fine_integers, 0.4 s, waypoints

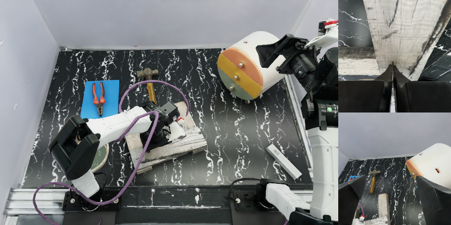R 329 -260 441, 97 25 -5, 21 -92 -34, 91. L 180 110 64, 1 -3 -100, -93 -37 0, 0. Camera -172 33 944, 50 0 -86, 1 -100 0
32899,-26045,44148,-20253,987,-18357,9143,17987,11005,6396,25838,-17530,457,45

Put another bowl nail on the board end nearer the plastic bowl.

32902,-26044,44167,-20248,983,-18365,9144,17951,11041,6444,25729,-17617,301,1097
